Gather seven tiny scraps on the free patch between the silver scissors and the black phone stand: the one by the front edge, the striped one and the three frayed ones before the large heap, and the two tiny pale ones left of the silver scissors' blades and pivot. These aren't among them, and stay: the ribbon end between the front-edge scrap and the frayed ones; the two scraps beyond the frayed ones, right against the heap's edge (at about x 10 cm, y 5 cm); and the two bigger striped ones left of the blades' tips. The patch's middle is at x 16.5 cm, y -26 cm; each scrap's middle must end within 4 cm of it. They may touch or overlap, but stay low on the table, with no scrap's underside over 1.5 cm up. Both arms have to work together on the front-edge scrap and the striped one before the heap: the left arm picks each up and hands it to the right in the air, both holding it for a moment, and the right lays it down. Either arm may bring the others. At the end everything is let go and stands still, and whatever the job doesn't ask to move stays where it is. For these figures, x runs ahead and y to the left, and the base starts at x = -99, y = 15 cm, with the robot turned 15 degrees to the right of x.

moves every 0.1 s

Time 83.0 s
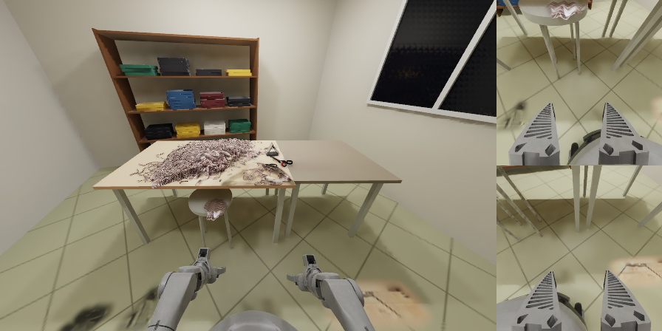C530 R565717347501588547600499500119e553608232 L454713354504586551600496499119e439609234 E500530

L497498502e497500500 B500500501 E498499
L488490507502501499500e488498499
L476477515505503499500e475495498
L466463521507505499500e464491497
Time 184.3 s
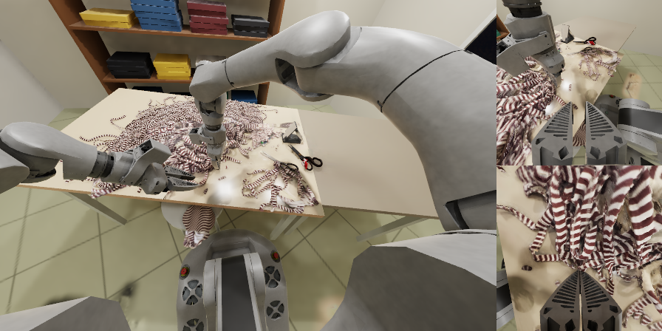C551 R478649363500600501517499599000e539530328 L465621326555577534553499415029e381551223 E490551

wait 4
R500501501
R500501501499500499500
R500502501
R499502500
R501502499
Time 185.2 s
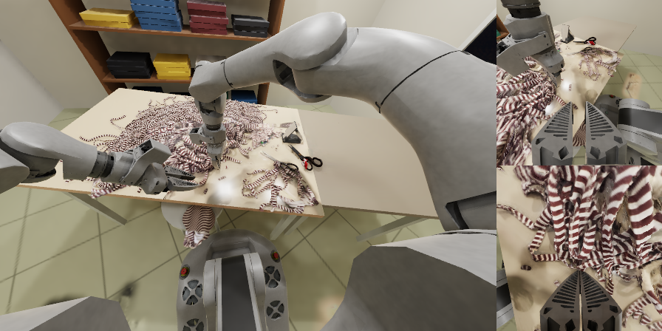C551 R478649364501600500517500599000e538531327 L465621326555577534553499415029e381551223 E490551

R501502499
R503502498
R506502497
R508502496
R509502495
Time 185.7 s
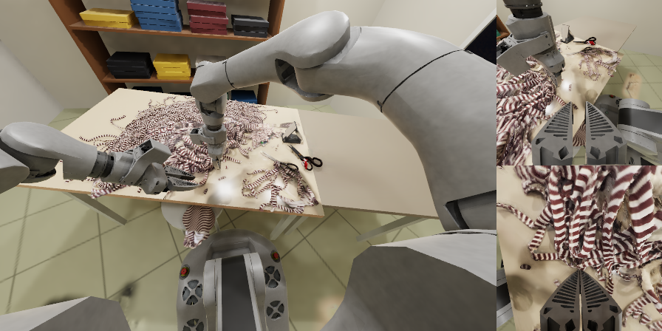C551 R479649364501600501516499599000e539530328 L465621326555577534553499416029e381551223 E490551

R500500500500500500500
R500500500 B500500500
R496501502
R497501501
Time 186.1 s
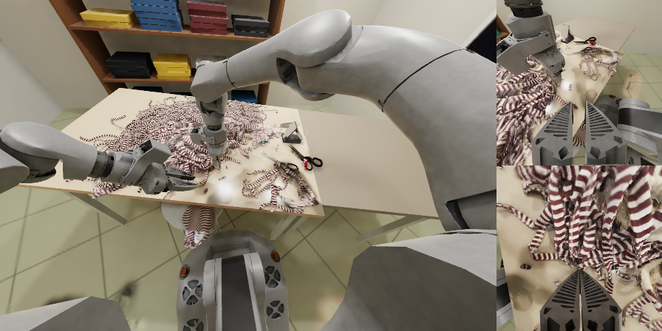C551 R479649364500600501516499599000e539530328 L465621326555577534553499415029e381551223 E490551

R498501501e497502499
hold
hold
hold
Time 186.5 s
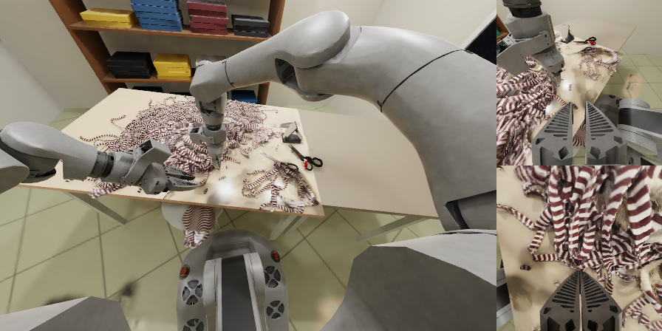C551 R478649364500600501516499599000e539530328 L465621326555577534553499415029e381551223 E490551

hold
hold
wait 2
R501501499
hold
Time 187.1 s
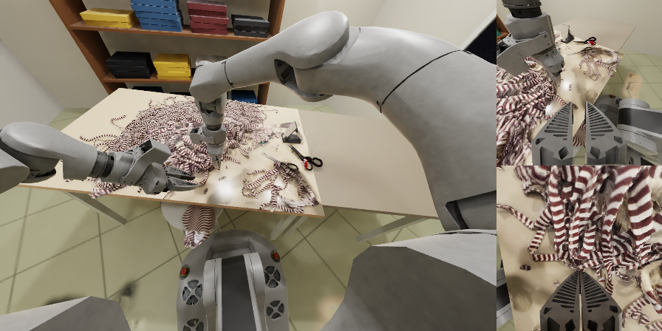C551 R479649364501600501516499599000e539530328 L465621326555577534553499415029e381551223 E490551

R503501498
R504501498
R505501497
R506500496
